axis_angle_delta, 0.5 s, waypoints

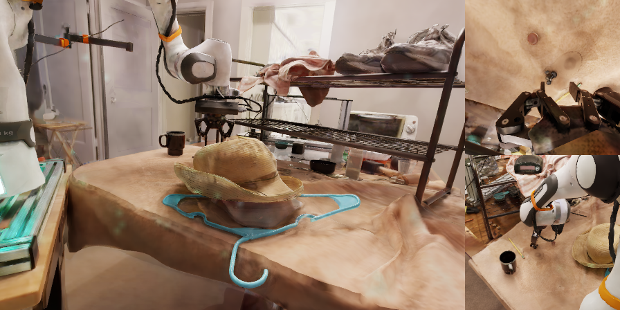R 553 155 69, 11 20 -97, -89 45 -1, 52. Camera 188 -662 245, 47 85 -23, 88 -46 7

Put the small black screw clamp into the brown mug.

position: 0.4 -0.7 -1.0; rotation: 0.50 -0.20 0.84 4.1; gripper: 5.2
